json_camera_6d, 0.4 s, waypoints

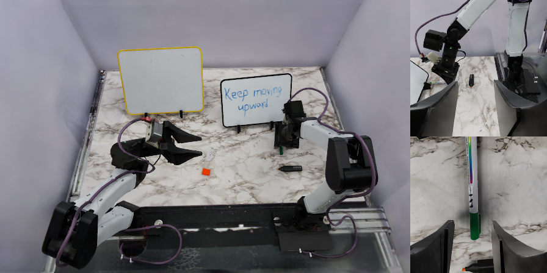R 321 38 1047, 2 15 99, 100 8 -3, 43. L -26 26 730, 96 -16 -21, 3 86 -51, 43. Camera 956, 0 -50 -87
{"right": {"position": [0.321, 0.038, 1.047], "rotation": [0.086, -0.985, 0.153, 0.996, 0.082, -0.033], "gripper": 0.043}, "left": {"position": [-0.026, 0.026, 0.730], "rotation": [-0.265, -0.488, -0.832, 0.028, 0.858, -0.512], "gripper": 0.043}}

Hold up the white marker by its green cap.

{"right": {"position": [0.323, 0.052, 1.055], "rotation": [0.102, -0.978, 0.181, 0.994, 0.094, -0.052], "gripper": 0.044}, "left": {"position": [-0.026, 0.026, 0.729], "rotation": [-0.266, -0.487, -0.832, 0.028, 0.859, -0.511], "gripper": 0.044}}
